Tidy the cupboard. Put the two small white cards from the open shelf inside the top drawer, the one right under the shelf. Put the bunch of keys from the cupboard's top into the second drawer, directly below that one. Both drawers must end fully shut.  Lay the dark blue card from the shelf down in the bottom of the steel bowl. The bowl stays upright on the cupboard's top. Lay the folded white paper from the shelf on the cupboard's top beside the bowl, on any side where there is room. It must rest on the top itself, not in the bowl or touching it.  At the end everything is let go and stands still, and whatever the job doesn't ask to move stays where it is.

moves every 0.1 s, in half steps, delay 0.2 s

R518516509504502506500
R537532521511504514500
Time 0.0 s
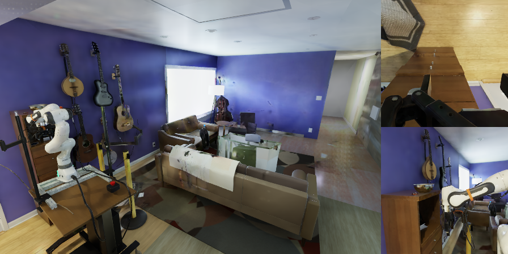C516 R100672718504600498447500415087e197584654

R542574546519506523500
R545606568525506531500
R521632581527502531460
R495644586527500529460
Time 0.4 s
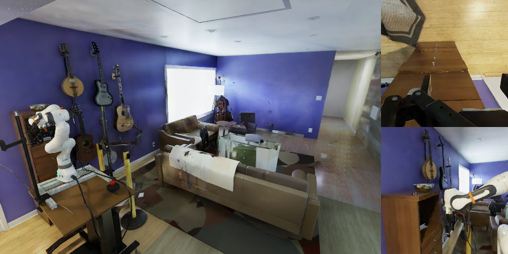C516 R102678722497600502444500417087e199585653

R463646587525496523460
R441648590523494517462
R426650597519492513473
R414654601516492511482
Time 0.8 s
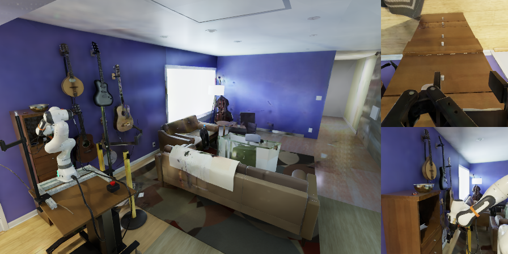C516 R100698733480597516442502418058e194584657

R410658606516492509493
R402658608516492509500
R404648602514494507500
R408638596514494507500
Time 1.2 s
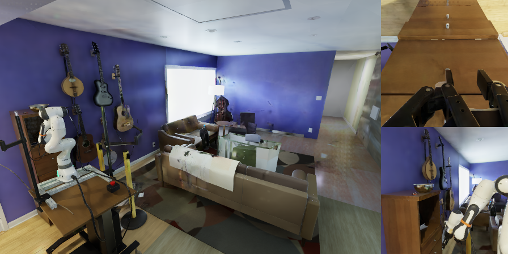C516 R090718745472593524444504417036e169582676

R423616581510494506500
R435596567510494506500
R450572552506496504500
R462552542506496504500
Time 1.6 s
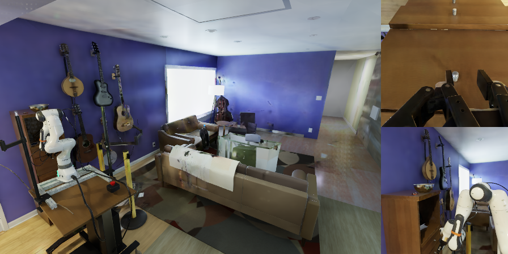C516 R079737755468590529445507417036e145592695

R473530529504496502500
R481514523
R487502517
R489498514
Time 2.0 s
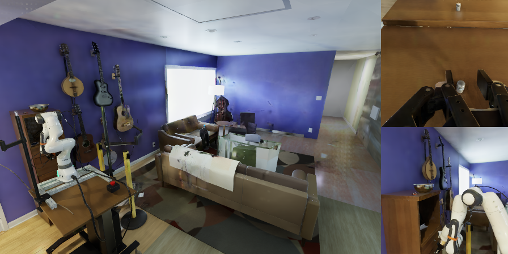C516 R075745759467590530445508417036e137599702

R492498512
R492498510
R494500510
R496500506
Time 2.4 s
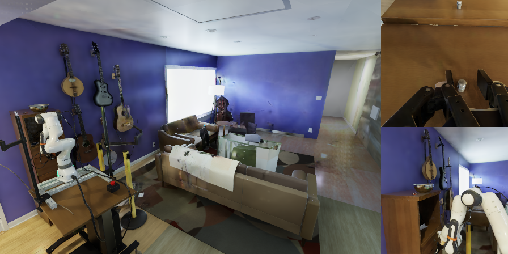C516 R074745760467590530446508416036e136600702

R498502504
hold
hold
hold
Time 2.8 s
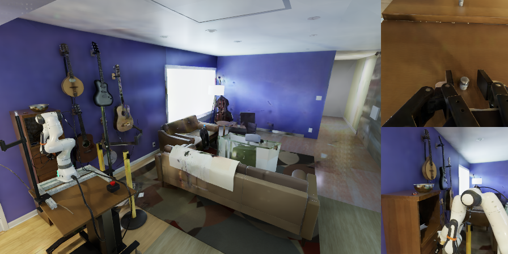C516 R073745761466589530446508416036e136600703

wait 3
R502496500
R502496500500500500464
R502496500500500500464
R502496500500500500467
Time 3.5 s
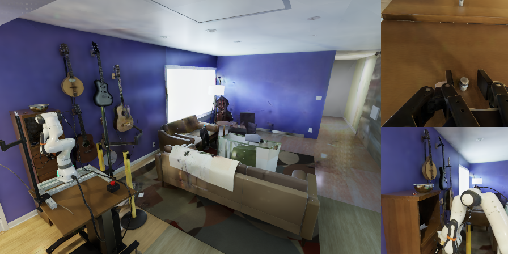C516 R073745761466589530447508416034e136601703

R500496500500500500477
R500498498500500500487
R500498498500500500488
R500498498500500500488
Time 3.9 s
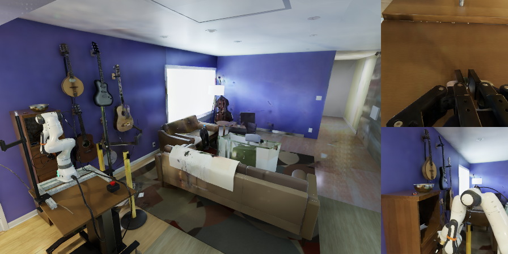C516 R073745762466589530446508416012e136600703

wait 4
R523498483498500496490
R547498466494500494490
R590498440489502486490
R627498415483502481490
R658498396479502477490
R676498385477502473490
R682498381477502471490
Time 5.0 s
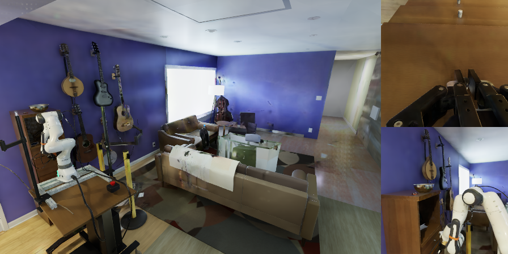C516 R081745757469591528446508416012e139598701

R682498383477502471490
R664498394477502473490
R646500404479502477490
R615500424483502481490
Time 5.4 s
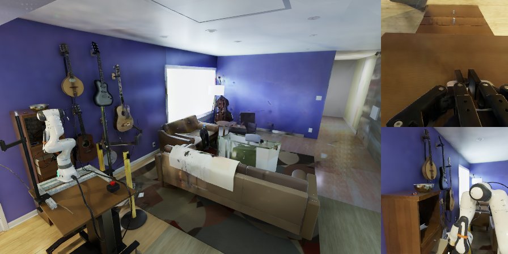C516 R102745744479596520447506416012e149590695

R590500440487502484490
R560500460490502488490
R539500472492502492490
R525500481494502494490
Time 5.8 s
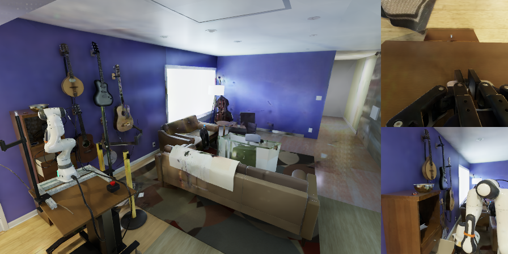C516 R116745734486598514447505416012e157586690

R519500485496502494490
R519500485496502496490
R519500485496502496490
R518500487496502496490
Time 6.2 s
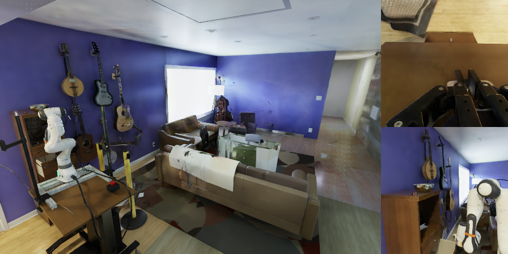C516 R118745733487598514447505416012e158585689

R514500487
R510500492
R504500496
hold
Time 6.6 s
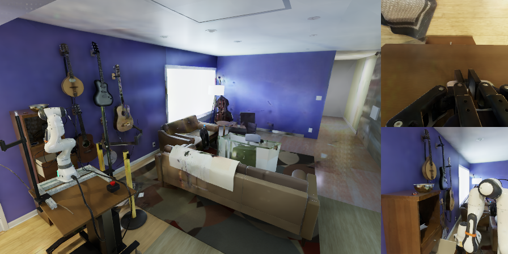C516 R120745732489599512446504416012e159585688

R496500500
R494500502
R494500502
R494500502
R494500502
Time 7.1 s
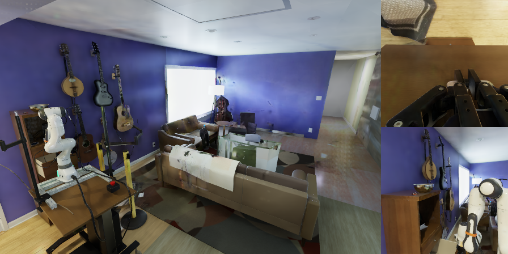C516 R121745731490599512446504416012e160585687

R494500502
R494500502
R494500502
R494500502500500500524
R494500502500500500524
R494500502500500500524
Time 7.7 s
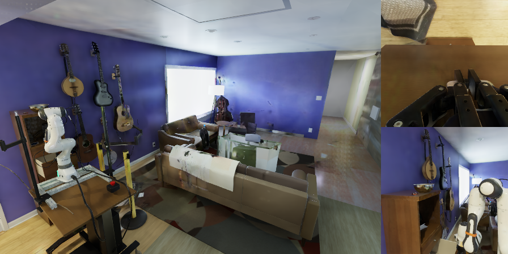C516 R121745731490599512446504416012e160585687

R498500504500500500514
R500500508500502500505
R500500508
R502500508
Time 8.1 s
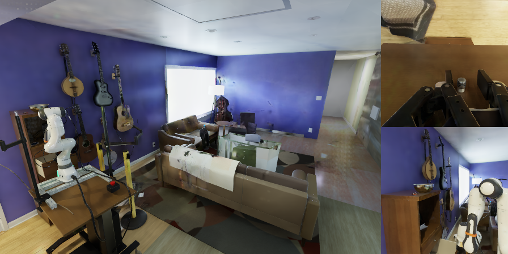C516 R120745731489599511447504415036e159585687

R504500506
R504502504
R504502502
hold
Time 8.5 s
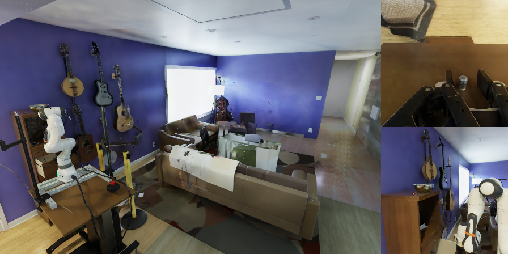C516 R120745731489599512446504416036e159585687

hold
R510476494496498498500
R518450487492500494500
R531398475482500493500
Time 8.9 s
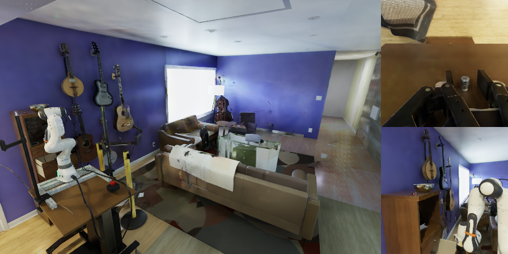C516 R120745731490599511446504416036e161584686

R539354466476502495500
R544318456472502497500
R548300448470504501500
R538306446472504505500
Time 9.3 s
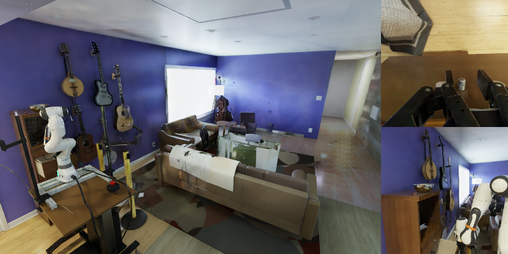C516 R125735729499600500444499417036e175582675

R524322451474502507500
R481370475486500511533
R444412500498498512533
R393466530513498516530
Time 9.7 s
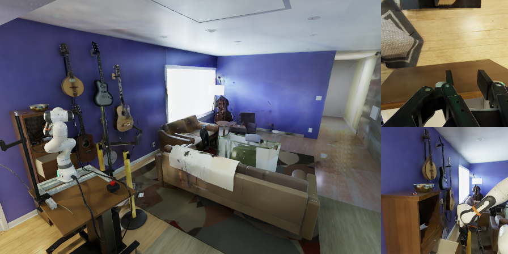C516 R131707723501599487440490420038e199585653

R356502548523496517520
R326508563529498521511
R313506569529500521500
R309486571527502525500
